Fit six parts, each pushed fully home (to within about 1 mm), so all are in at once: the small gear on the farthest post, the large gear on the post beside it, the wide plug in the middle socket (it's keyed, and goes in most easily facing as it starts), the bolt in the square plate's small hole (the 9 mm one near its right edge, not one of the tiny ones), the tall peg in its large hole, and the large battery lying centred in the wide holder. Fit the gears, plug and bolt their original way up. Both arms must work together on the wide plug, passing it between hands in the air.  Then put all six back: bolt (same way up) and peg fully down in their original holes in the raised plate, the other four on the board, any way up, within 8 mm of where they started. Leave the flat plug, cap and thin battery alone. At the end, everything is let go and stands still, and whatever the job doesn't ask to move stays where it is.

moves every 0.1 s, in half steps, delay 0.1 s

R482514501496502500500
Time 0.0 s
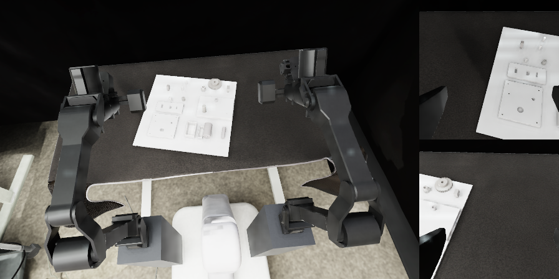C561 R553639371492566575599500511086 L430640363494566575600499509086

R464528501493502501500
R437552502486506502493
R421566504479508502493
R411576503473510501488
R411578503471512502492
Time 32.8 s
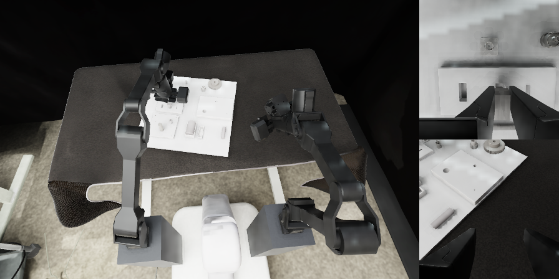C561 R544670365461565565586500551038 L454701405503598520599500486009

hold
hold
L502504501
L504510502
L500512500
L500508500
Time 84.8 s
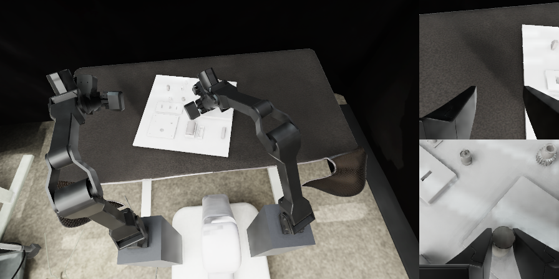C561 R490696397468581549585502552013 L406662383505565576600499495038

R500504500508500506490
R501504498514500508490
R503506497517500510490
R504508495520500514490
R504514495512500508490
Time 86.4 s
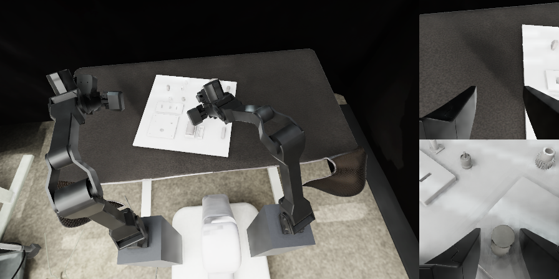C561 R491700397461571559585503552028 L406662383505565576600499495038

hold
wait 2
R500488500
R501478498
R501466498
R501460498
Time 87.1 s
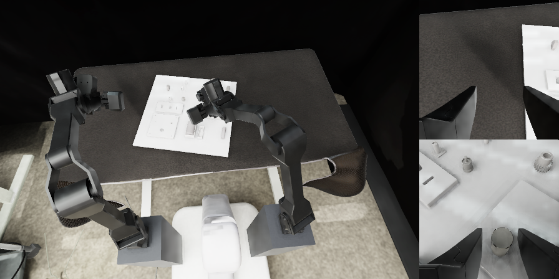C561 R491696397461571559585503553028 L406662383505565576600499495038

R502452501
R502446501
R489474482487512499505
R477502463476526496505
R471520452463540494515
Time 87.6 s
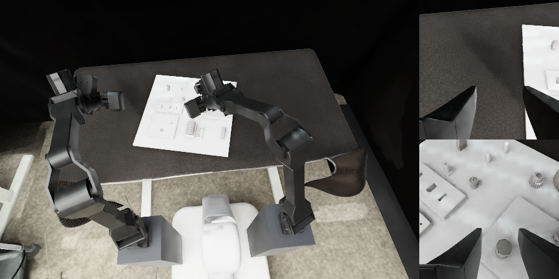C561 R488688393466575557589505546032 L406662383505565576600499495038

R470522449458546492511
R474520451455550493514
R472520450455550493506
R472522450456546491505
R474520451458544492500
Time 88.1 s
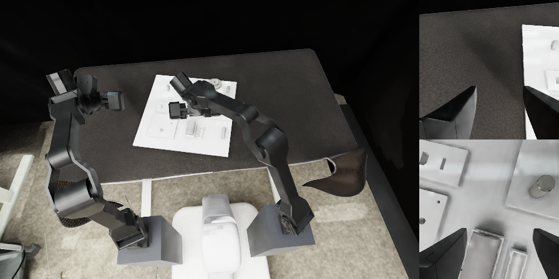C561 R481692382491593536600507507052 L406662383505565576600499495038

R477518459469534495500
R481516469479524497500
R490510484490512498500
R498504495
hold
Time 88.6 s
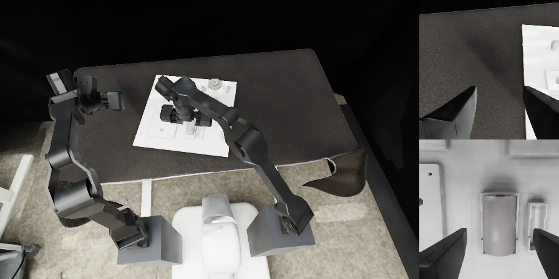C561 R477695374503598518599500484052 L406662383505565576600499495038

hold
hold
hold
R501518503
R500536504
R498538504
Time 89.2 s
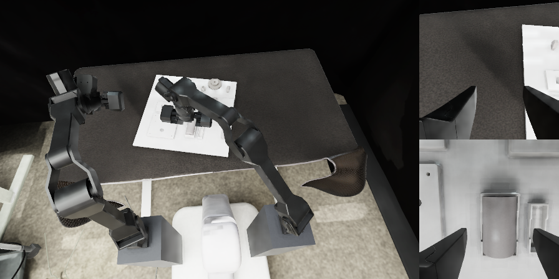C561 R477698374503598518599500484052 L406662383505565576600499495038

R499530502
R499514502500500500469
R500506500500500500469
R498498499500498500483
R498500499500498500493
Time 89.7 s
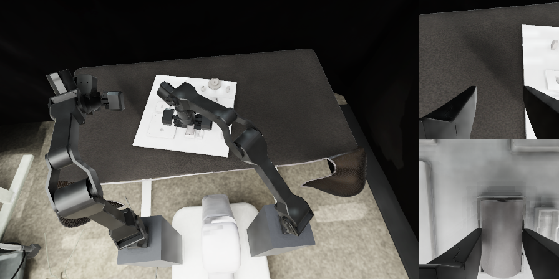C561 R477702375503598518599500484028 L406662383505565576600499495038

R500500500500500500493
R500500500500500500493
R500490500
R500478500
R502466501
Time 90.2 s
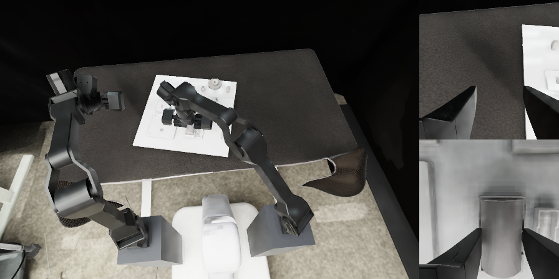C561 R477700375503598518599500484028 L406662383505565576600499495038

R503458499
R501450498
R501446498503500503490
R524478496502500501490
R547514493499498497490
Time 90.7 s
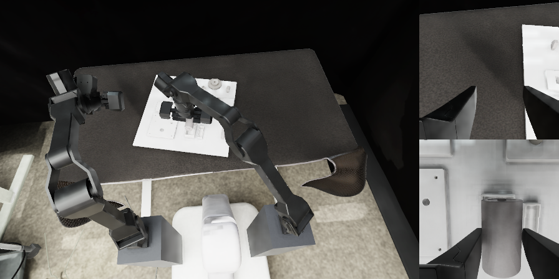C561 R479690374502598519599501484028 L406662383505565576600499495038

R569538489497498497504
R574540487
R559534492
R540526494500498500490
R517510497
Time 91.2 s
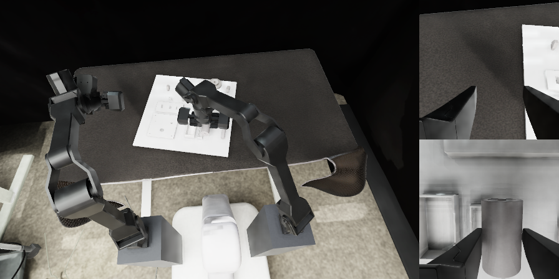C561 R493698372503598518599500485028 L406662383505565576600499495038

R505504498
R500498500500500500504
hold
hold
R499500502502500501490
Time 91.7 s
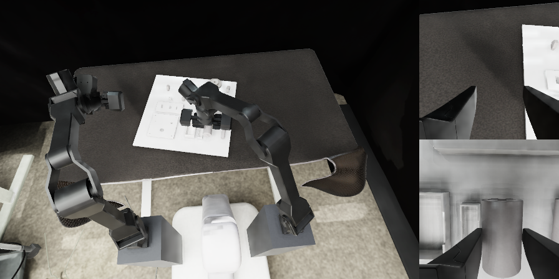C561 R495698371503598518599500486028 L406662383505565576600499495038

hold
hold
R500498500500500500504
hold
hold
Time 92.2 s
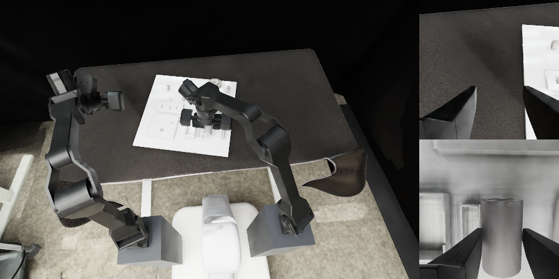C561 R495698371503598518599500486028 L406662383505565576600499495038

R499500502500500500490
hold
R499508502
R498516499500498500504
R498522499
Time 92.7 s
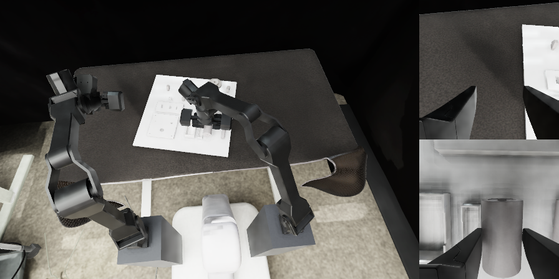C561 R495699372502598518599500486028 L406662383505565576600499495038

R498522499
R500512500502500501517
R502504501502500501517
R500502500500500500511
hold
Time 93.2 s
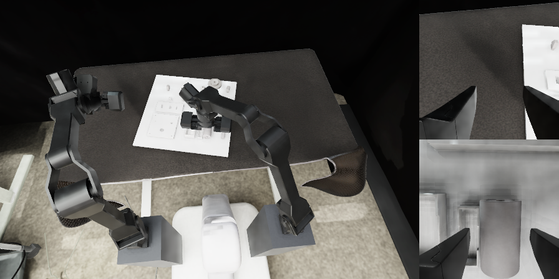C561 R494702372502598519599501486046 L406662383505565576600499495038

hold
hold
hold
R500488500
R501478498
R501466498
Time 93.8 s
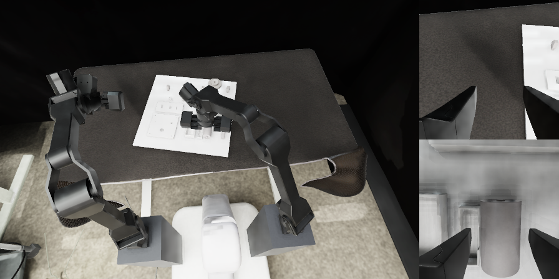C561 R495701372502598519599500486045 L406662383505565576600499495038

R501460498
R502442496515492500510
R507426494529484500510
R512410488548474502532
R515398487560468503524
